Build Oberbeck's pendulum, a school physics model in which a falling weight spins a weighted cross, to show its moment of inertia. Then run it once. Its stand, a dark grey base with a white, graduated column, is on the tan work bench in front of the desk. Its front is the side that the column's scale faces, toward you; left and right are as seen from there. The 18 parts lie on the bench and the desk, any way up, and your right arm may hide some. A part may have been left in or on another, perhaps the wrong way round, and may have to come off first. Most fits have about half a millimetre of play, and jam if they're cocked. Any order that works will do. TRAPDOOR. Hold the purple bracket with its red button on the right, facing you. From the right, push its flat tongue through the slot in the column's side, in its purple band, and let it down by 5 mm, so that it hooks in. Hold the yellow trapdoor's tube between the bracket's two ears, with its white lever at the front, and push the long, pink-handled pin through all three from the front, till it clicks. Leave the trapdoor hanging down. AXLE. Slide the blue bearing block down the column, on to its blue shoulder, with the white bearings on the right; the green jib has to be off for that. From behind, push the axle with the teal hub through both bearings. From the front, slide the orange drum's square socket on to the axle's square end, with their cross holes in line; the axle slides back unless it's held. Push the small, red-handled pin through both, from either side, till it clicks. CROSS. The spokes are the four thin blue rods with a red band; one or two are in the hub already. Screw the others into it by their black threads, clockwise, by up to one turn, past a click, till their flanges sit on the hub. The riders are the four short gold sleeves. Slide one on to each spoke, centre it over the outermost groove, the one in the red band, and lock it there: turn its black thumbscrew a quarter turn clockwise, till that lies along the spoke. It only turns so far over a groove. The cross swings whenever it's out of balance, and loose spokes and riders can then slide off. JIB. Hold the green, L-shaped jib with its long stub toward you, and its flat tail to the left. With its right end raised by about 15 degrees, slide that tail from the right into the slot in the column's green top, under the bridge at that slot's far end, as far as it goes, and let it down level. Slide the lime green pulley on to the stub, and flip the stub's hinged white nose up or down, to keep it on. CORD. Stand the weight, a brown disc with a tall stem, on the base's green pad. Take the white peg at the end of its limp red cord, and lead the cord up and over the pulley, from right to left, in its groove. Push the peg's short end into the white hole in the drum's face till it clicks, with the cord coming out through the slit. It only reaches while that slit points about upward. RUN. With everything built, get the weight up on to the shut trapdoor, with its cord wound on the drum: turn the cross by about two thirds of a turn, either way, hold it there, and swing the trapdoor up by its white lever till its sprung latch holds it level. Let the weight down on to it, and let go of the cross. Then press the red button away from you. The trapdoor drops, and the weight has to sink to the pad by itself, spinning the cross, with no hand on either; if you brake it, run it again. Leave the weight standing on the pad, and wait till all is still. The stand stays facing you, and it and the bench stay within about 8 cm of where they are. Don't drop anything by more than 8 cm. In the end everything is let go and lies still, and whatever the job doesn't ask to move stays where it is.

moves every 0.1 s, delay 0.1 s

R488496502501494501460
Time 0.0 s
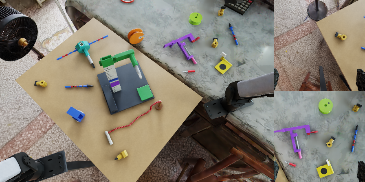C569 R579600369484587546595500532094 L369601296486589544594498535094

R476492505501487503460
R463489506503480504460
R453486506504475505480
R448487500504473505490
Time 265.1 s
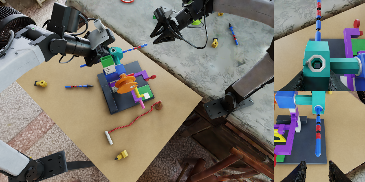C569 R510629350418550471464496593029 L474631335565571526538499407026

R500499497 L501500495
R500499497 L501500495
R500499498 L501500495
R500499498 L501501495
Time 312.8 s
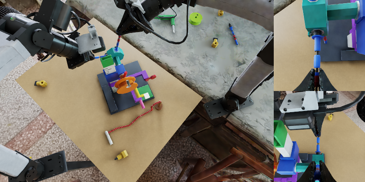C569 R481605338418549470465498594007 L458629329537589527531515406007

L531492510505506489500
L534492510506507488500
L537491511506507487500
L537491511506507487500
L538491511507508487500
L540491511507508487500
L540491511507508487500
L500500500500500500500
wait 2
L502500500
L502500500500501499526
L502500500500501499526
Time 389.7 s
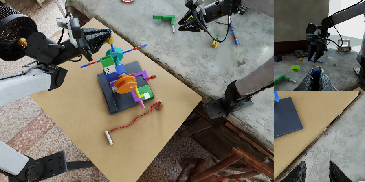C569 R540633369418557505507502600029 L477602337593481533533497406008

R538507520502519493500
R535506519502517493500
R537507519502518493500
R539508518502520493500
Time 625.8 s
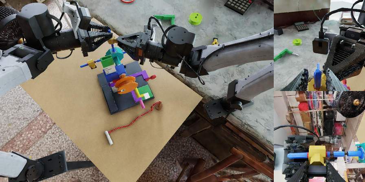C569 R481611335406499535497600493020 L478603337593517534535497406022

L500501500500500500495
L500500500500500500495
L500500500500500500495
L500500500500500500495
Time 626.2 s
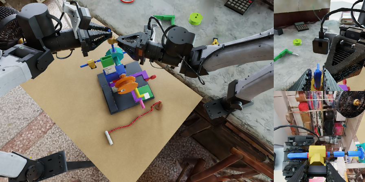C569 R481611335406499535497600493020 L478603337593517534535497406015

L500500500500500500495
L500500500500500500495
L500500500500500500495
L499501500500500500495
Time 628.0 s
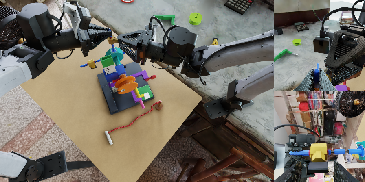C569 R484611334406499534497600493040 L478603337593517534535497406008

R537511498505503490521
R532516508511504485511
R523525517515506479500
R515541527516507473500
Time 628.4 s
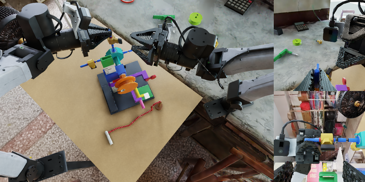C569 R493607332407498536497600500060 L478603337593517534535497406008

R512550529516506469500
R512548530516505468500
R512543530516504469500
R511537528515502470500
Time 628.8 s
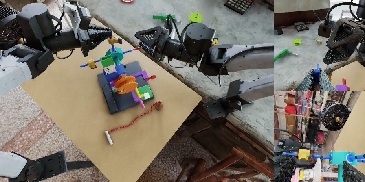C569 R498617341411515544523596516060 L478603337593517534535497406008

R511530528515501471500
R511529528515500471500
R513531527514499471500
R514534527513499469500
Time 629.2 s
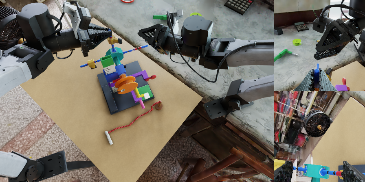C569 R502620348416524549541587527060 L478603337593517534535497406008

R516534527512498469500
R518532528511497469500
R520532528510497469500
R521533526509496468500
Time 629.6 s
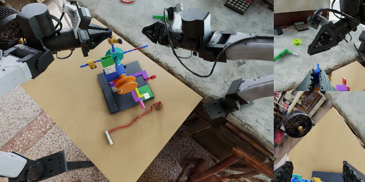C569 R508625358425537555562569538060 L478603337593517534535497406008

R522533524508495468500
R524533524507494468500
R526532523506493468500
R528532522504492467500
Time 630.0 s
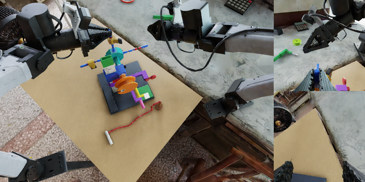C569 R514630366435549558576547546060 L478603337593517534535497406008

R529532520503491467500
R531531518502490468500
R533532517500489468500
R535532515499488468500
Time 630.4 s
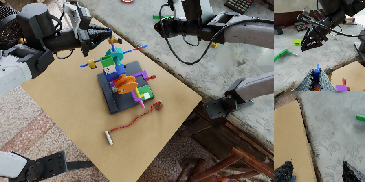C569 R521633372444559558582526552060 L478603337593517534535497406008

R535531514497487469500
R537530510496486469500
R538530509494485470500
R539529506493484471500
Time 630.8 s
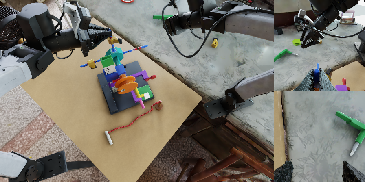C569 R532638379457571556580501560060 L478603337593517534535497406008

R540529504491483471500
R541529501490482472500
R541528499488481473500
R543528495486480475500
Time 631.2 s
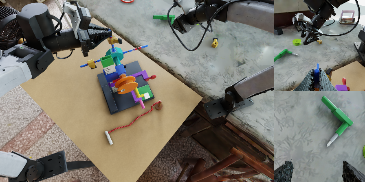C569 R542641382467580551571485569060 L478603337593517534535497406008

R543527493485480476500
R543526489484479478500 L486504495497500507500
R541525487482479479500 L472507490495500513500
R531522486484483484500 L473507488494500514500
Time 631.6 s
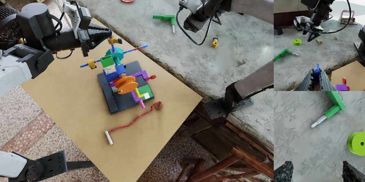C569 R555644384479589541554475581060 L477603336592520533534497406008

R530521484483482486500 L465513484495500511508
R533521481481482487500 L462518482497500508500
R529520484482485489500 L467517484498500505500
R530520481481484490500 L467524484498500504500
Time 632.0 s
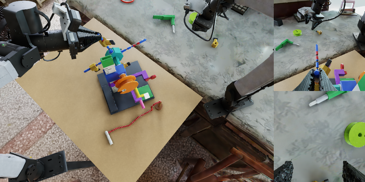C569 R564646384486594532539475589060 L467605333591527532534497406008

R531520478480481491500 L467529485498500504500
R527518479481485492500 L473527487498500503500
R529518479481485493500 L475533488498500503500
R529517478480483494500 L476538488498499503500
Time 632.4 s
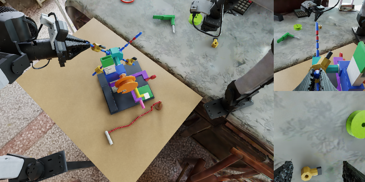C569 R571648384489596524525479594060 L459610329591527532534497406008

R525516479482486495500 L480535490498499503500
R526519479481487496500 L483539491497499503500
R523522477482487497500 L487539493498499503500
R523523477481487497500 L487541494497499503500
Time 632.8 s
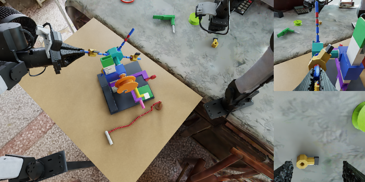C569 R578650383492598517513484598060 L453618327591526532534498406008

R518519478483491498500 L492535495497499504500
R512522478484493499500 L495531498497498503500
R508523479486495499500 L497530499497499503500
R509526479486496499500 L497532499496499503500
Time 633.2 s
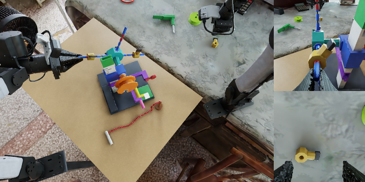C569 R582652382493599513506487599060 L450623326591526533534499406008

R509529478486497499500 L498531499496499503500
R509530478485498499500 L499530498495499503500
R508529479486499499500 L499529499496499503500
R508528480487499499500 L500528499496499502500
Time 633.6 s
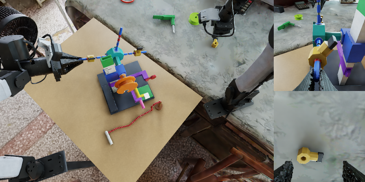C569 R582655381494599511503490599060 L450627326590527533535499406008

R509528479487499499500 L500528499496499502500
R509526479487499499500 L501525499496499502500
R508523480487499499500 L502520499497499502500
R507521480487500499500 L502516499497499502500
